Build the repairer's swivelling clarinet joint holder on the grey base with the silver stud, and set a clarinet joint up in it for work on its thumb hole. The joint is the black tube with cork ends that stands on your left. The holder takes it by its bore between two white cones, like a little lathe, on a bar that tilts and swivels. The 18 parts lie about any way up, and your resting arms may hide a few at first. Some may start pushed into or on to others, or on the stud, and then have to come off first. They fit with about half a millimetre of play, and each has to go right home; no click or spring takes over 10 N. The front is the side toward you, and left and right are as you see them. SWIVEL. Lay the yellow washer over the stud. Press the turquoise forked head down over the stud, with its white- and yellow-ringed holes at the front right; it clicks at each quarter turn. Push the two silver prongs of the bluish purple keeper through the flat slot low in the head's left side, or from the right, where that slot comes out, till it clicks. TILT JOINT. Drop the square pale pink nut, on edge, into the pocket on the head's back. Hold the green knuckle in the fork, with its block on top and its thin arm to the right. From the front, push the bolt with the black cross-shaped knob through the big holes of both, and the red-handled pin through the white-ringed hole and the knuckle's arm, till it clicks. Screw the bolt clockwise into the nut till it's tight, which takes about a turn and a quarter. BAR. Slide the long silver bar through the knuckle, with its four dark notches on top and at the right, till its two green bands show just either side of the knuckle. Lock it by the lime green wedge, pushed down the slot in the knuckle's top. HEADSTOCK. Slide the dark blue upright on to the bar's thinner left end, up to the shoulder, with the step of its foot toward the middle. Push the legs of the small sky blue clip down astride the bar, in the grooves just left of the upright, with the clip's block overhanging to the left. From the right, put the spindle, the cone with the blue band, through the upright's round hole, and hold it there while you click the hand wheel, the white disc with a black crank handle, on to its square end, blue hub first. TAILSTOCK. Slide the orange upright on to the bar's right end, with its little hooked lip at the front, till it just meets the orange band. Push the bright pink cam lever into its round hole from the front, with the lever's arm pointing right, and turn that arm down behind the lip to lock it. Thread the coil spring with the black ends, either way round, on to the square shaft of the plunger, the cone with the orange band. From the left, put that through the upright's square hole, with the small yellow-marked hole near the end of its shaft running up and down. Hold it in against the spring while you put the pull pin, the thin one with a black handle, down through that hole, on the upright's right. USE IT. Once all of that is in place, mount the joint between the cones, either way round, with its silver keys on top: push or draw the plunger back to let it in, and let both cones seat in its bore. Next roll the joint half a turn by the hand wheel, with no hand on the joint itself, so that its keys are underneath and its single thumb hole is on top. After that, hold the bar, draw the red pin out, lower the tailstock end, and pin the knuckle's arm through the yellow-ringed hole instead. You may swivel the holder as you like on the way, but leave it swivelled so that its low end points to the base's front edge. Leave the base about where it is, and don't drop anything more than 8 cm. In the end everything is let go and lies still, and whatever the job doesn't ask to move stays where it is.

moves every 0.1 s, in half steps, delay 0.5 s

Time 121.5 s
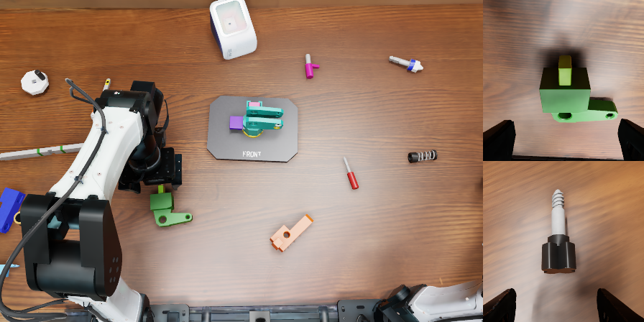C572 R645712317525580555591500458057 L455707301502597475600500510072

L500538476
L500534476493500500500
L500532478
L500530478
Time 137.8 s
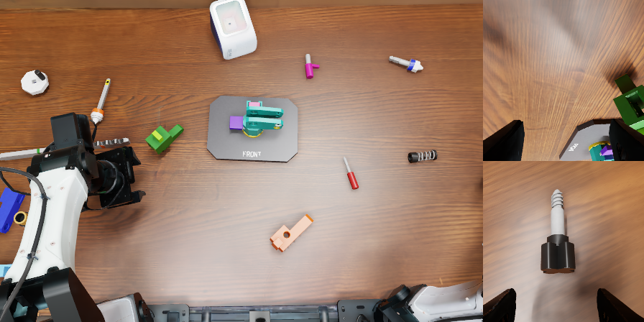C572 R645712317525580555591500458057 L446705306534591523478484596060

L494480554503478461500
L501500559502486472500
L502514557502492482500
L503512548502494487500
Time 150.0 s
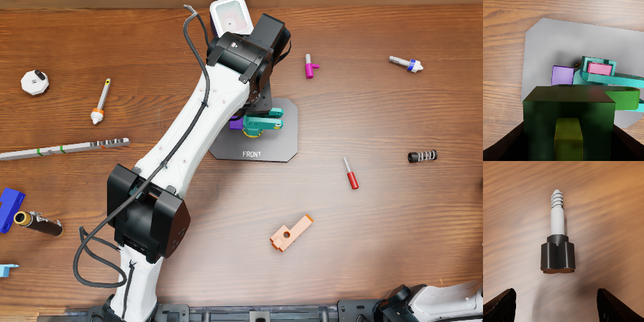C572 R645712317525580555591500458057 L499687339495597522600504508046

L525496503506506492490
L523500501506504492490
L519500496502504494490
L517492492502504494490
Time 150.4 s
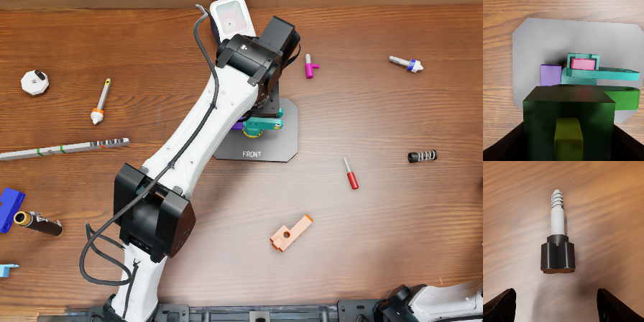C572 R645712317525580555591500458057 L502688338496598522600504502046

L519486496502504494490
L518486495502504494490
L519486496502504494490
L519486496502504494490
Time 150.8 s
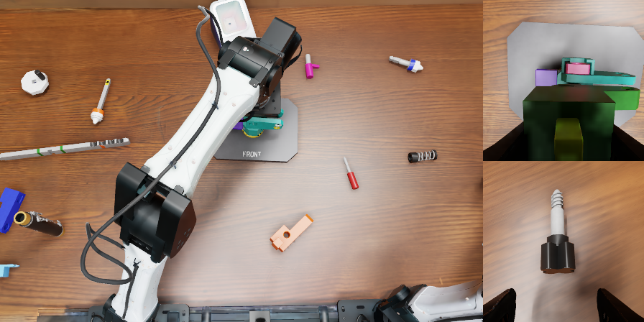C572 R645712317525580555591500458057 L503689339497597523600503501046

L517486497502504494490
L512486501503502495490
L506486502
L504486505
L502486504
L502486504
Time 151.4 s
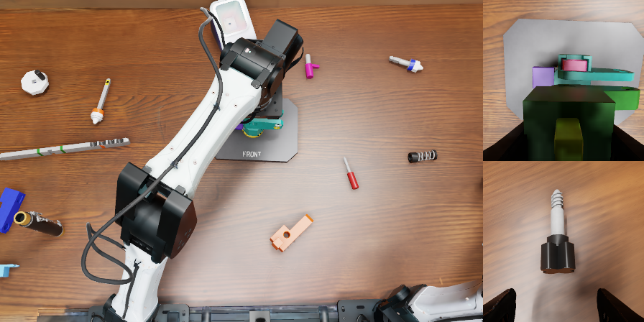C572 R645712317525580555591500458057 L504690339497597522600503500046

L501490503
L501490503
L501490503
L500490500
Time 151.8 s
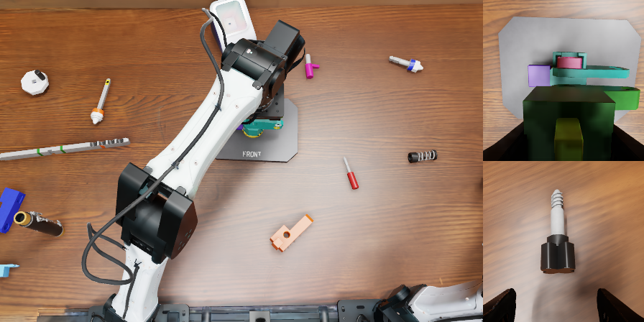C572 R645712317525580555591500458057 L505690338498598522600502499046

L500490500
L500490500
L500492500
L500492500
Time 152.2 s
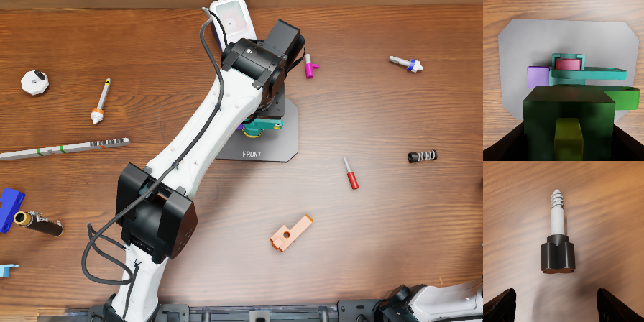C572 R645712317525580555591500458057 L505689339499597523600501499046

L500496500
hold
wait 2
L497502505502502501490
L494504508
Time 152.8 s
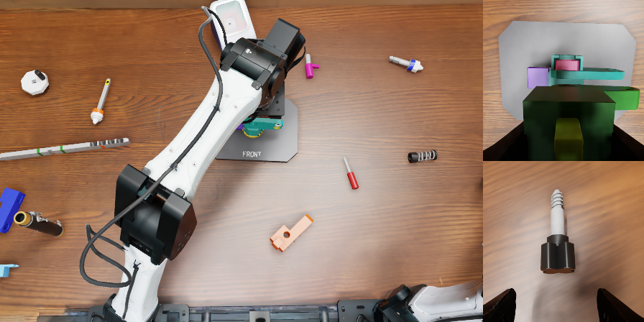C572 R645712317525580555591500458057 L505688339499597524600501499046

L494508505
L492514502
L492514497
L490516493
L490518490
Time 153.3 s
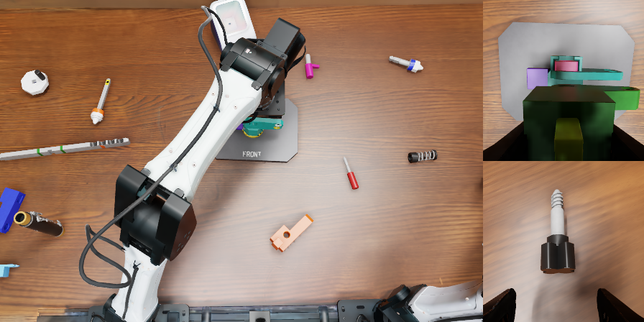C572 R645712317525580555591500458057 L506688339500597524600500499046

L490520490495502504490
L490520490495502504490
L488520489495502504490
L491516492
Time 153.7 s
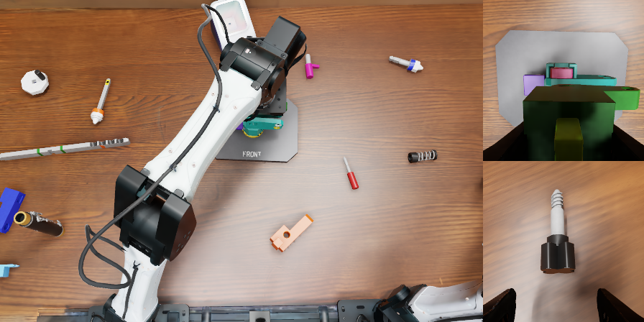C572 R645712317525580555591500458057 L507687340501596527600499498046

L494510498
L496502499
hold
hold
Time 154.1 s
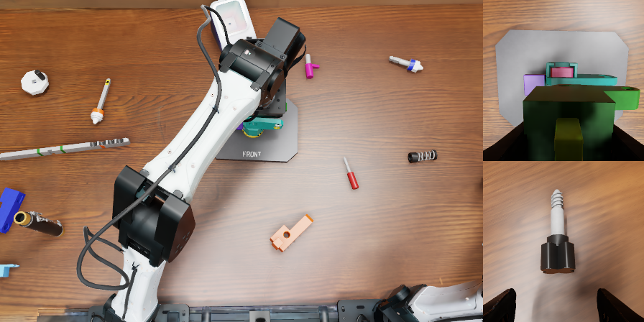C572 R645712317525580555591500458057 L506688340501596526600499497046

hold
hold
hold
hold
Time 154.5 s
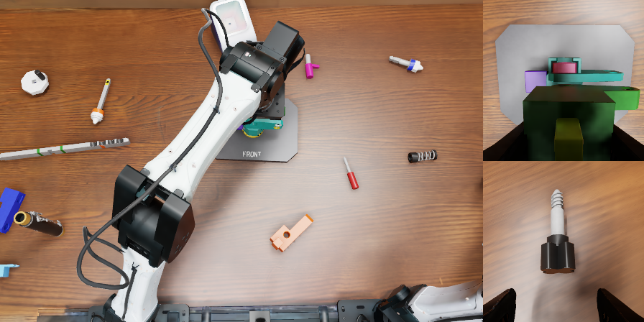C572 R645712317525580555591500458057 L506689339500597525600500496046

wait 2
L497500501
hold
L498500499
L499502497
L499504497
L500506500
L500506500
L500506500
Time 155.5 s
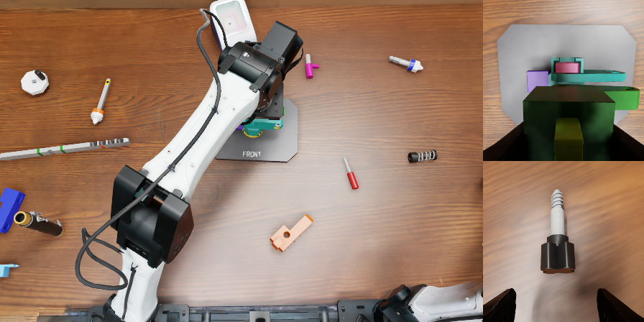C572 R645712317525580555591500458057 L505689339500597525600500497046

L500508500
L500508500
L500508500
L498512499
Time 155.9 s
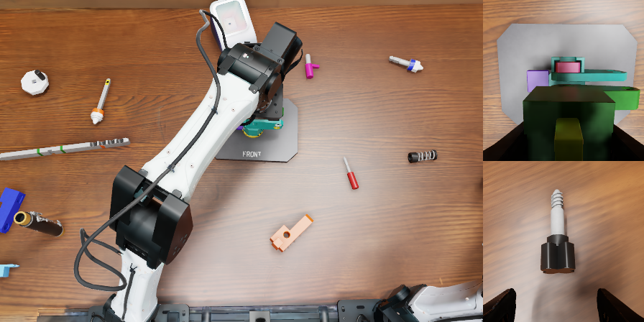C572 R645712317525580555591500458057 L505690339501597525600500497046

L498514499
L498516499
L500518500
L500518500
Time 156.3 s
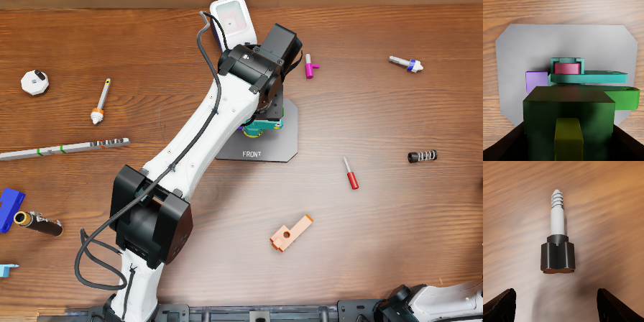C572 R645712317525580555591500458057 L505691339501597525600500497046

L501518498
L498518499
L500518500
L500510500
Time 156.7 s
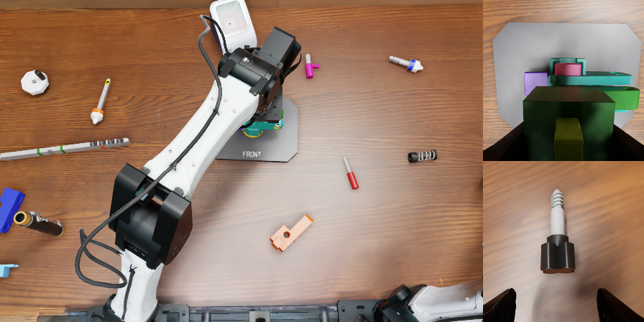C572 R645712317525580555591500458057 L505693339501597525600500497046

L500506500
hold
hold
hold
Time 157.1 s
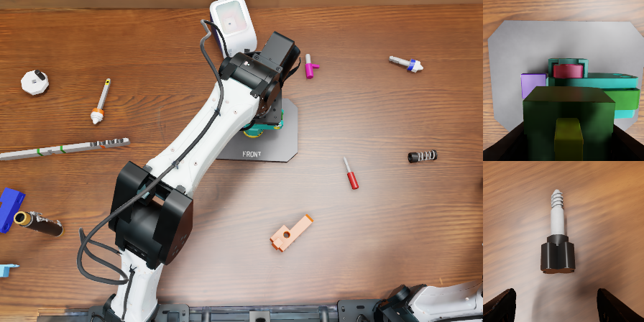C572 R645712317525580555591500458057 L505696339501597525600500497046

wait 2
R502512511
R505524521500496500500
R508536527
R511534530499494502500
R511514527
R509508530502496497500
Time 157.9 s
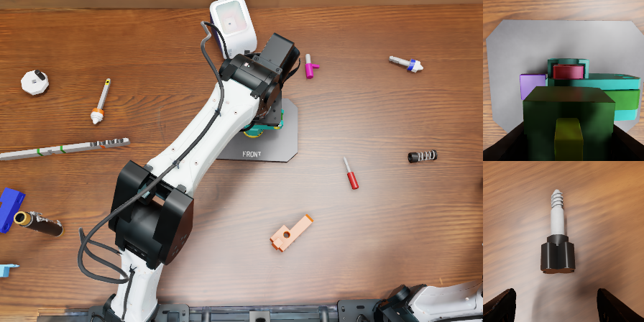C572 R645712317525580555591500458057 L505697339501597525600500497046

R507506529505496496500
R504512529502496497500
R503512524
R505508525
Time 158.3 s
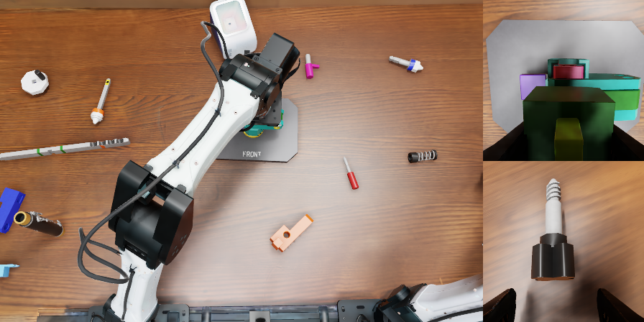C572 R647719319523581553591501458057 L505697339501597525600500497046

R507506524
R509506523
R507508522
R505504518
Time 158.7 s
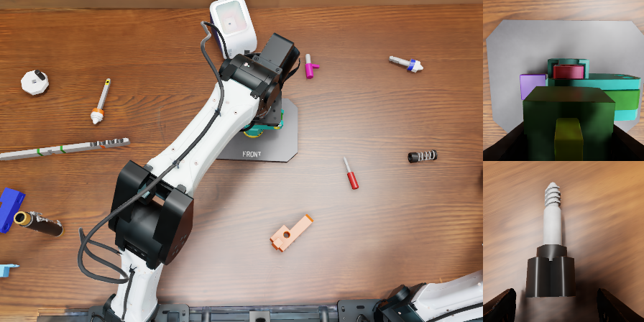C572 R648721321523581554591501459057 L505697339501597525600500497046

R504500515
R504498512
R502498511
R502498511
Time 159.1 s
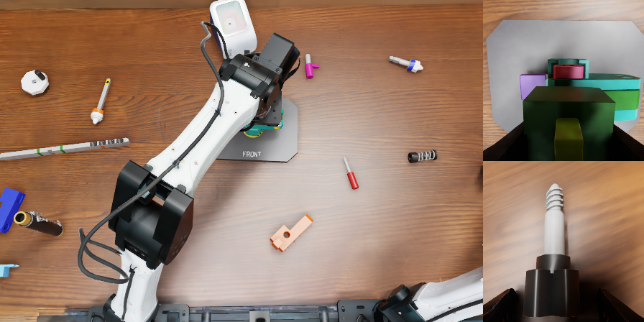C572 R648723323523581554592501460057 L505697339501597525600500497046

R502498511
R503498509
R503498507
hold
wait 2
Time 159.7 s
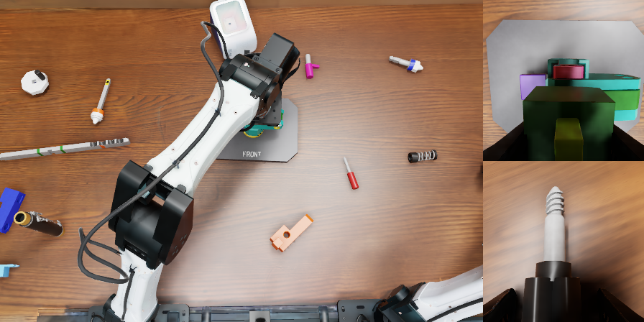C572 R648724324523580555592500461057 L505697339501597525600500497046

hold
R500500500502500501460
R500500500502500501460
R498500499500500500464
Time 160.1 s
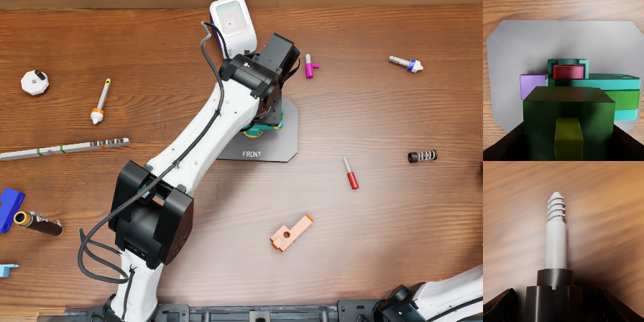C572 R649724325524580555592500460057 L505697339501597525600500497046

R498500499500498500470
R498500499500498500470
R498500499500500500470
hold
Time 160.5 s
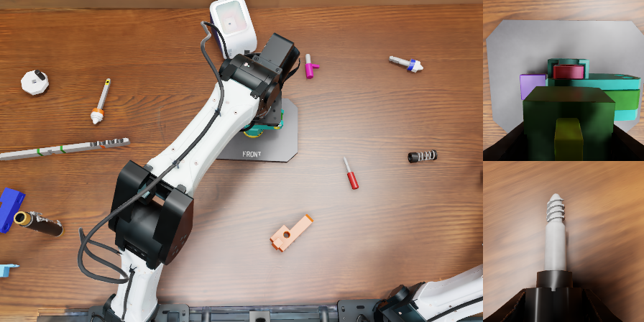C572 R649724325524580555592500460033 L505697339501597525600500497046

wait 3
R500488500 L503502499
R500478500 L505504496
R499460502 L505504496
R496446502 L505504496
R476440520506500499490 L505502496
R459436542511500498490 L504502498
R441444551514500497490 L505502496
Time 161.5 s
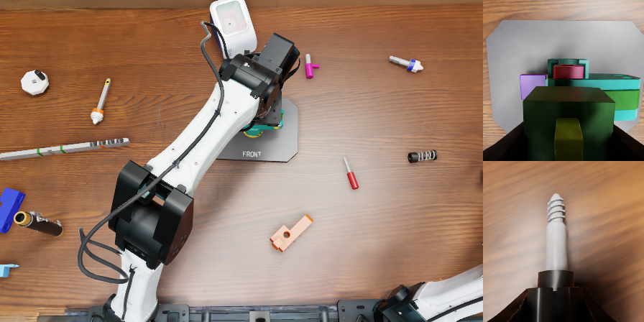C572 R649724325524580555592500460031 L505697339501597525600500497046

R431456547512500501490 L504500498
R426472537511502502490 L504500498
R450484517507506505490 L504500498
R448486513507506505490 L504500498
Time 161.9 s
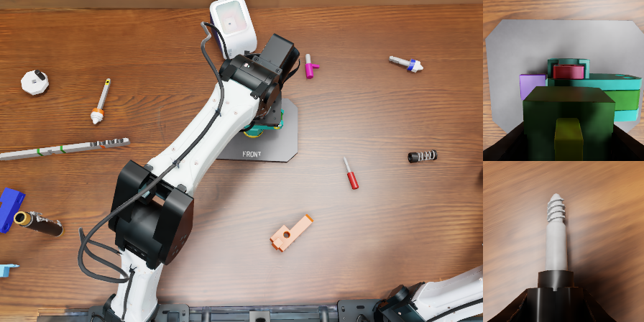C572 R646721326521582554592502461031 L505697339501597525600500497046

R441482515509506504490 L504500498
R425478521509504504490
R441480515507504505490
R444480510508506506490
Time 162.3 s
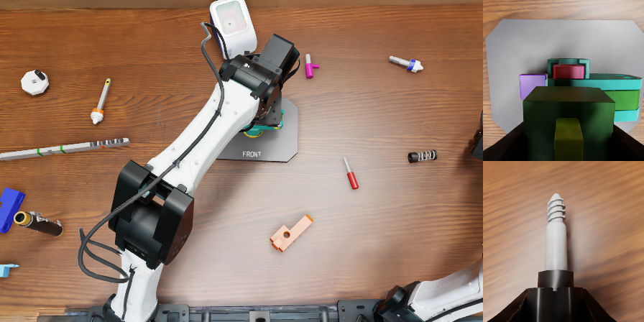C572 R634716335518578560594505465031 L505697339501597525600500497046

R440482510510506507490
R423482513510504507490
R441482508508504506490
R444482503508504506490
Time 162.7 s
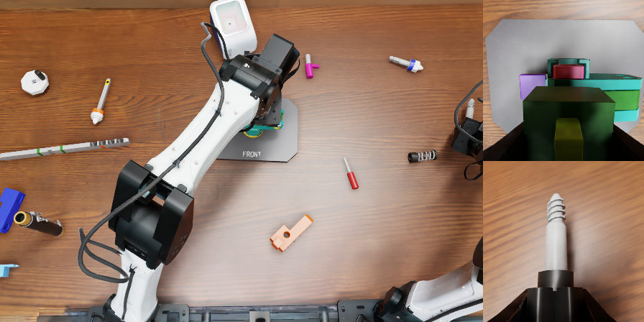C572 R623715340515577562594508466031 L505697339501597525600500497046

R438482501510506507490
R422482505510504510490
R441484501507504507490
R445484496509506508490
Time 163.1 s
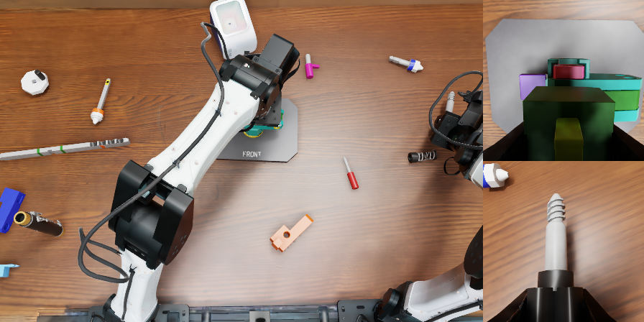C572 R612714343512574566594513468031 L505697339501597525600500497046

R440482493509506508490
R422482493509502511490
R444482493509504508490
R446484490509506508490
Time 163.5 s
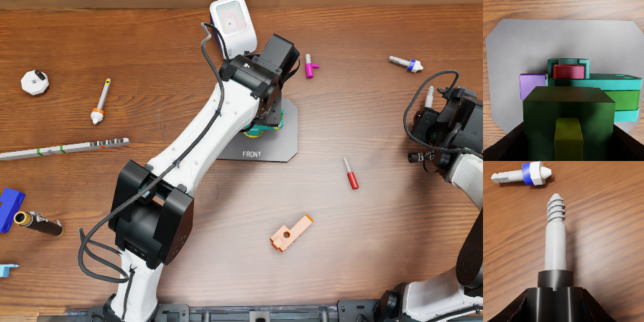C572 R600713346508572569594518470031 L505697339501597525600500497046

R440484485509506511490
R425484482510502514490
R447484485508504510490
R449484482507504512490
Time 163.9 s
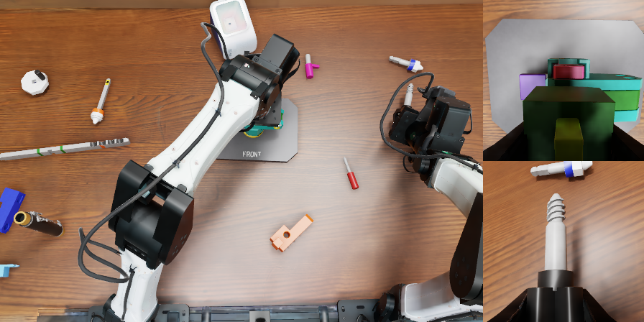C572 R588712346503570572593524473031 L505697339501597525600500497046

R443484478508504513490
R428482475509502516490
R449486479507504512490
R453486477507506515490
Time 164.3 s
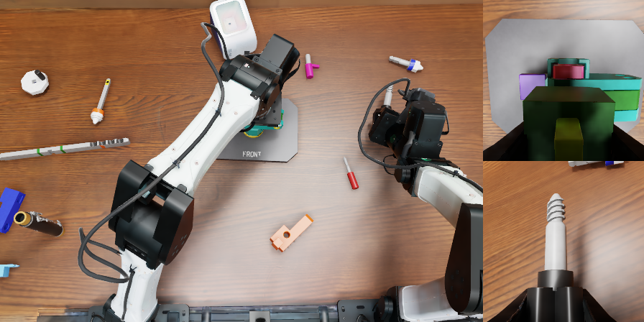C572 R576711346497567575592531476031 L505697339501597525600500497046

R447486471507506515490
R431486463508502517490
R453486473507504515490
R458488469506504516490
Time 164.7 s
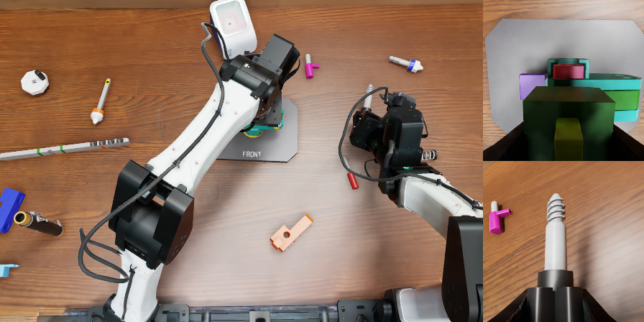C572 R564710343491564577590538480031 L505697339501597525600500497046

R453488463505504518490
R437486454505500521490
R458486466504504515490
R462488464503504517490
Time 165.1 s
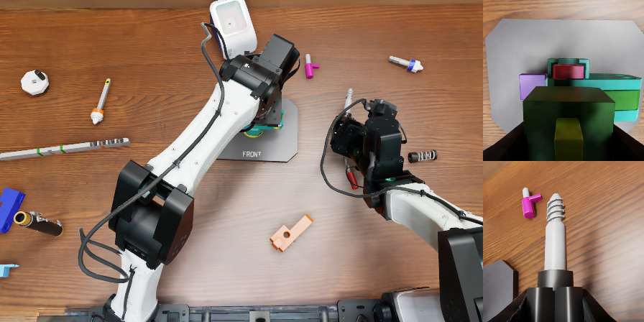C572 R553709340484560578588545483031 L505697339501597525600500497046

R459488457504504519490
R446488448503500524490
R465490459502502518490
R467490456501502520490
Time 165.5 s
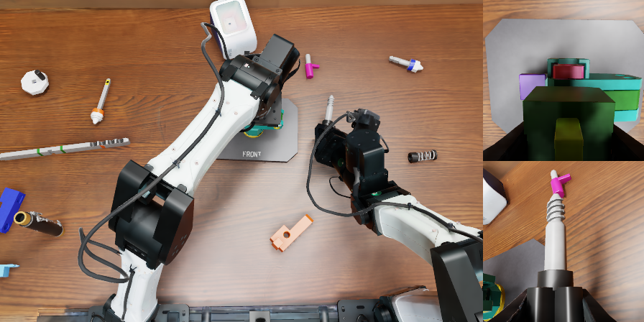C572 R542707335476556579584553487031 L505697339501597525600500497046

R463488451500502522490
R451488440500500524490
R470490455501502520490
R474492456498502521490
